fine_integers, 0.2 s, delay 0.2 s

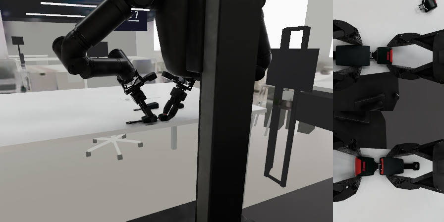R 284 -1 12, 3 50 -87, 100 -5 0, 51. L 287 81 15, -3 -47 -88, -100 5 0, 50. Camera -782 470 373, 88 -39 -27, -41 -91 0
28352,-147,1239,-19836,-18848,-5315,5065,28698,8145,1476,18944,-19881,4709,4972

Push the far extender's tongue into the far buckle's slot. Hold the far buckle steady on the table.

27928,668,1125,-19795,-18791,-5267,2767,28692,8151,1483,18934,-19872,4714,2832
